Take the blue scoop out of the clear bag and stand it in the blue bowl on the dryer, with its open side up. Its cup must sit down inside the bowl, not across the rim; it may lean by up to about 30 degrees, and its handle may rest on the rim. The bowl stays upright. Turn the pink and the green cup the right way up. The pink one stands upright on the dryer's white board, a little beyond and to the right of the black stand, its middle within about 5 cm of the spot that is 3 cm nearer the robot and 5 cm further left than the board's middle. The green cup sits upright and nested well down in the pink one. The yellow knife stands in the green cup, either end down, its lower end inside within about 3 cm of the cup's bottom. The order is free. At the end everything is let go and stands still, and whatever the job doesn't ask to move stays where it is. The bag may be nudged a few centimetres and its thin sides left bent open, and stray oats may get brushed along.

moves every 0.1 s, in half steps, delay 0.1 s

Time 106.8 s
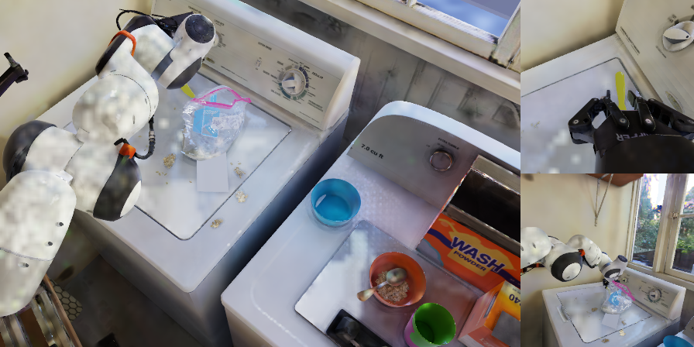C557 R438731489465581547587510548046e427651347

R512522514506500494500
R510520512506498494500
R510518510506498494500
R510518510506498494500
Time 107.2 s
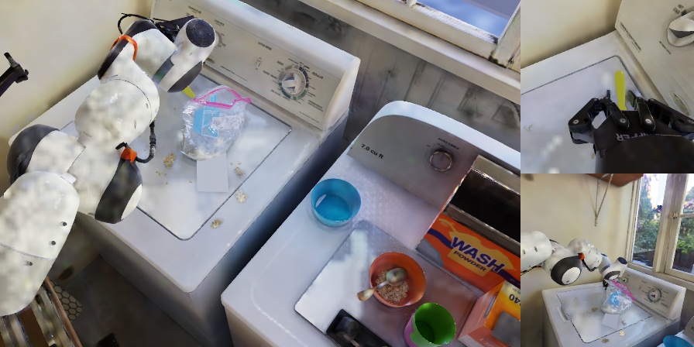C557 R438733489465581547587510548046e426654347

R510518508506500494500
R510514508506500494500
R510514506504500496500
R510514504504498496500
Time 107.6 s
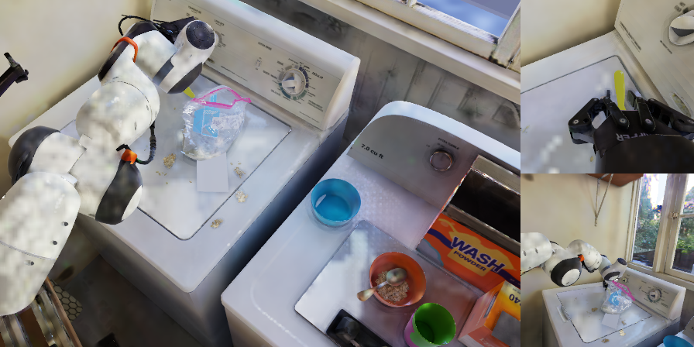C557 R438734490465580548587509548046e426655347

R508514504504498496500
R508514502
R506514502
R506514500
